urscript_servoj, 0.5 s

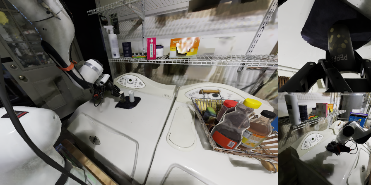R joints 34 8 -10 -139 -67 138 130, 504 104 72, 39 -49 -78, 78 63 -1, 41. Camera 62 -322 441, 74 44 -51, 48 -87 -6
servoj([0.5877, 0.1441, -0.1818, -2.4252, -1.1619, 2.4087, 2.2679])
rq_move(135)

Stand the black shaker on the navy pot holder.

servoj([0.5816, 0.1730, -0.1925, -2.4084, -1.1594, 2.4442, 2.2630])
rq_move(251)
